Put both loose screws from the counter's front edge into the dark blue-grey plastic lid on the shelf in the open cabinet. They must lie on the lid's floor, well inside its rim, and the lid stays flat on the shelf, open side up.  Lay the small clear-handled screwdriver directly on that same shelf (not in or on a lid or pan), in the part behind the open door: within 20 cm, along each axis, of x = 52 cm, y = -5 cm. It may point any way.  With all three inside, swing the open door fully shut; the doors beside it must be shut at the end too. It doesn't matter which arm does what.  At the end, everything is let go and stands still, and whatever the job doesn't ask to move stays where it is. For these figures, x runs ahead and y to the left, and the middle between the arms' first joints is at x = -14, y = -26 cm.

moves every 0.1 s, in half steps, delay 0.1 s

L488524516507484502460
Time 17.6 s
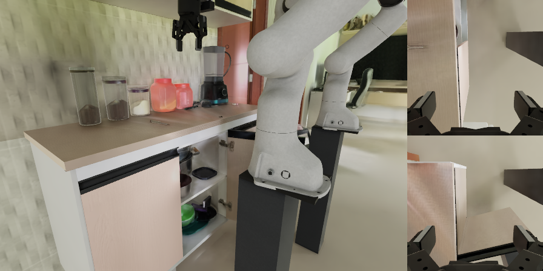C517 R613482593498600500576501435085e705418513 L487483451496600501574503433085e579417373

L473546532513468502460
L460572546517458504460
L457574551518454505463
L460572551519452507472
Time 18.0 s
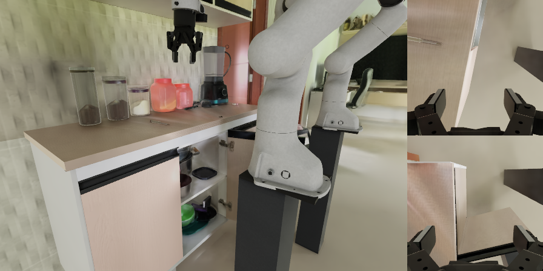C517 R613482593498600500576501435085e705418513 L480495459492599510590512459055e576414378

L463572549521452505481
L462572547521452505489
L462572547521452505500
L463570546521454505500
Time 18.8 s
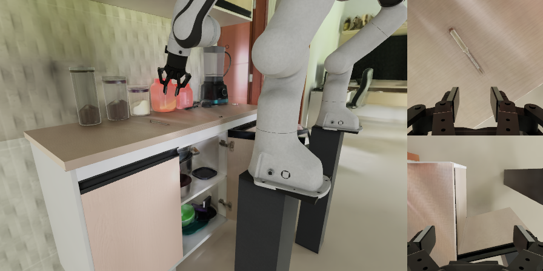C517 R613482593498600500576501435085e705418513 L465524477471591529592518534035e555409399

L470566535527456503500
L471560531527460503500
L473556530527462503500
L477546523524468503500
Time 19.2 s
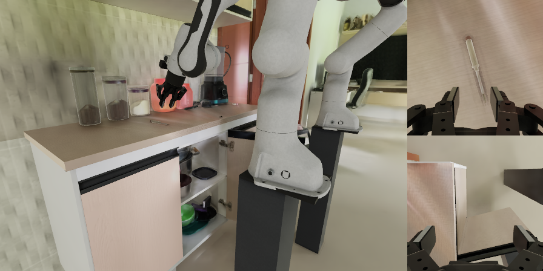C517 R613482593498600500576501435085e705418513 L459537483460584535576510564035e538411411

L480540520523474501500
L485528510517480501500
L489522512514484501500
L494510505508492500500
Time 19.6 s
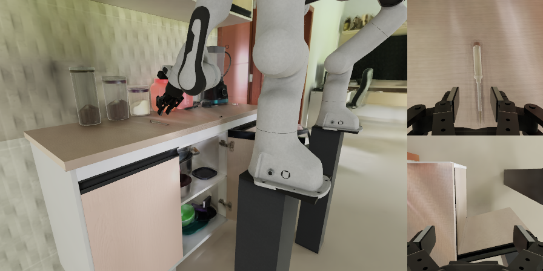C517 R613482593498600500576501435085e705418513 L456544486453579539565501576035e526415418

L498504504
hold
hold
hold
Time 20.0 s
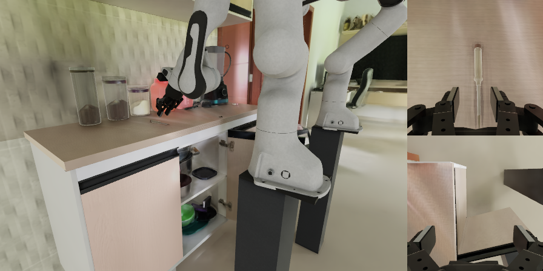C517 R613482593498600500576501435085e705418513 L456545487453579540564500577035e522417420

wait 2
L482508519
L464518538
L453528547
L458532540
L472526522
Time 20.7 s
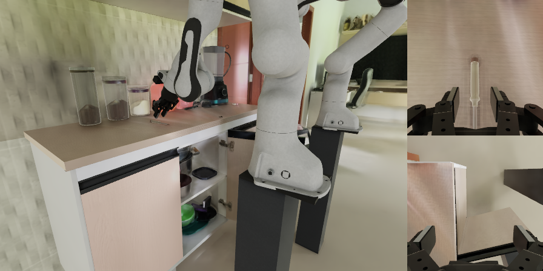C517 R613482593498600500576501435085e705418513 L448549494453579540564499577035e517421424

L481524517
L491520505
L496516501
L499512499
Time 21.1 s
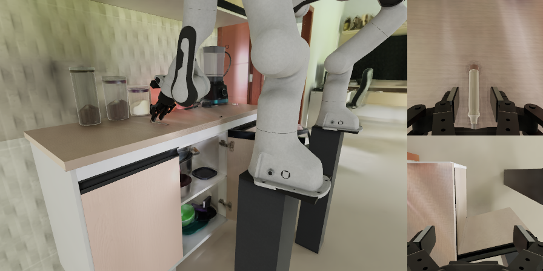C517 R613482593498600500576501435085e705418513 L446553496453579540564499577035e513425428

L497510500
L497508500
L497508500e502504511
L497506500499500501464e505504512
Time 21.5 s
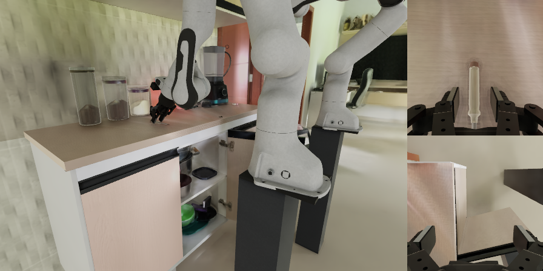C517 R613482593498600500576501435085e705418513 L446555496453579540564500577035e512426429

L500506500499498501464
L500504500500498500468
L500504500500500500477
L497504497500500500486
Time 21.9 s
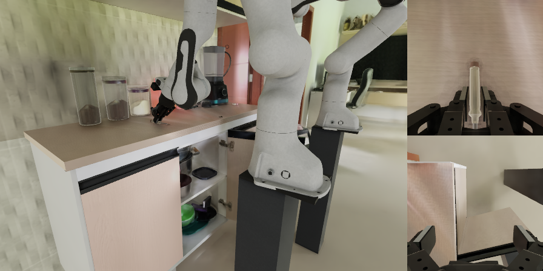C517 R613482593498600500576501435085e705418513 L446555497452579539563500577013e513426430

L499504499500500500487
L500504500500500500487
L500504500499500499487
L500504500
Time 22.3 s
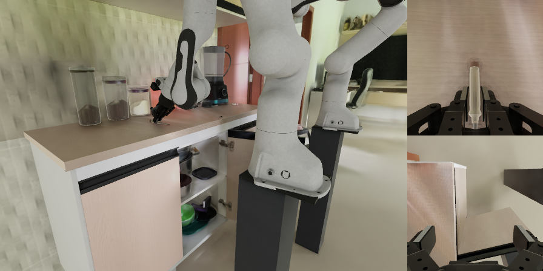C517 R613482593498600500576501435085e705418513 L446555497452578540563500577013e513426430

L501504499
L501504499
L501504499
L501504499
L501504499
L501504499
L523486493497502497490
L545468487496502496490
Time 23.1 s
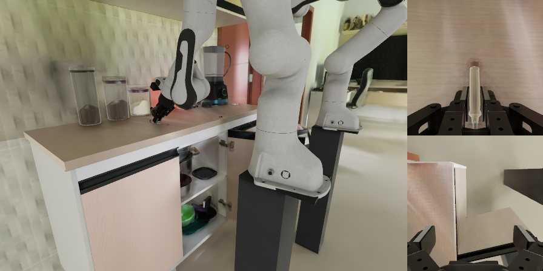C517 R613482593498600500576501435085e705418513 L447555496453579539564500577013e516423428

L581446476494502490490
L598432475494504487490
L611442471494506481490
L611454468494508478490
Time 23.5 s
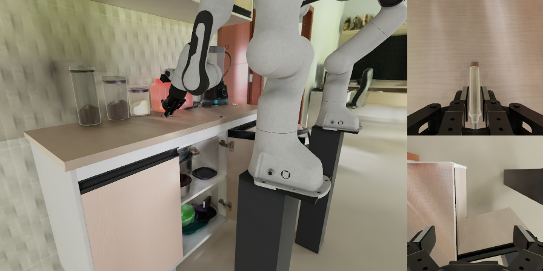C517 R613482593498600500576501435085e705418513 L466544492463585537566497575013e532414419

L604472469493508480490
L599478473495506483490
L609492475496506480490
L619504472496508477490
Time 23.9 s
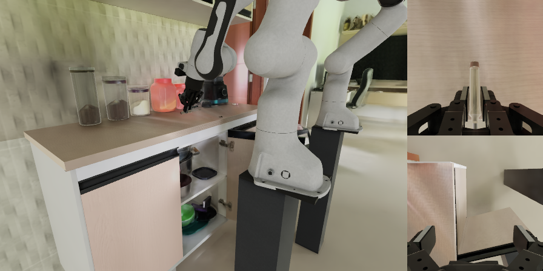C517 R613482593498600500576501435085e705418513 L489541485479592533569490571013e549409405

L616520477493508480490
L612536481491506484490
L595566493488502489490
L584582501488502495490
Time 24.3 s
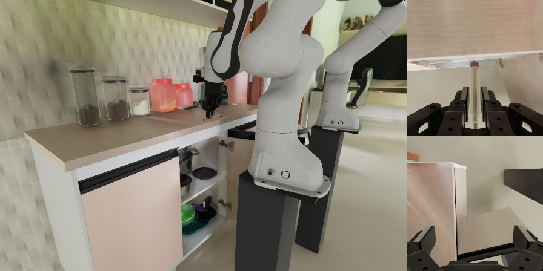C517 R613482593498600500576501435085e705418513 L513549481493596526571486569013e552409405

L557600510487500503490
L542602517490496509490
L524606521491496514490
L521616521491496516490e491590674
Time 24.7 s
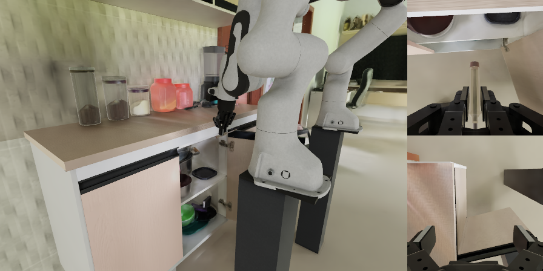C517 R613482593498600500576501435085e705418513 L523571482490598517571495570013e545418431

L513626523492496521490
L497618524493494519490
L494612527497496521490
L496616525500496524490e549640598
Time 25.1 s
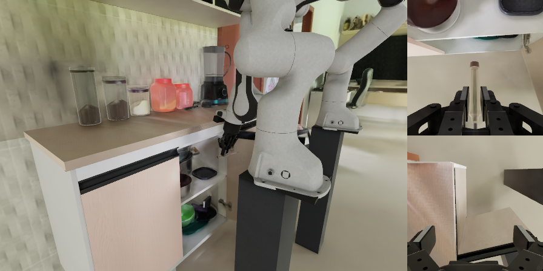C517 R613482593498600500576501435085e705418513 L526598485476596510569510572013e549443461

L484620525501494526490
L480618529501494528490
L472610541507496529490
L464610540508496530490
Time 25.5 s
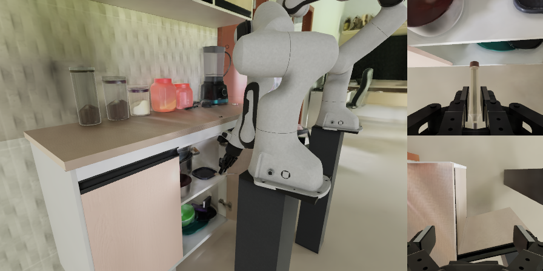C517 R613482593498600500576501435085e705418513 L522623489457590510563522574013e563474473

L440594553512496529490e610652485
L428574572515496529490e616648461
L424536586521496521490
L424518581522494513490
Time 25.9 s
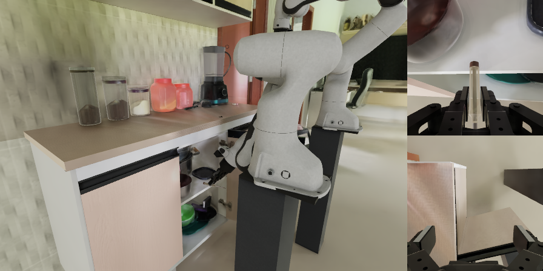C517 R613482593498600500576501435085e705418513 L509640500440578517556526579013e577501472

L415500573520494504490e457534509
L426496574517494498490e460520509
L468500555514496495490
L478504538513496497490
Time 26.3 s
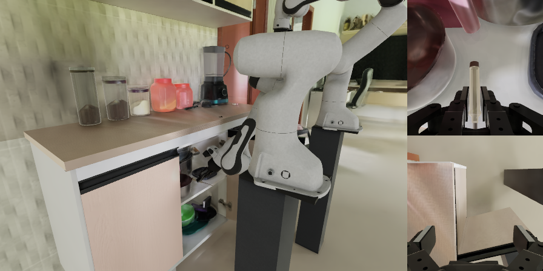C517 R613482593498600500576501435085e705418513 L494641512438575523552517584013e572510472

L483502526509498498490
L492498515
L508496506
L511494506
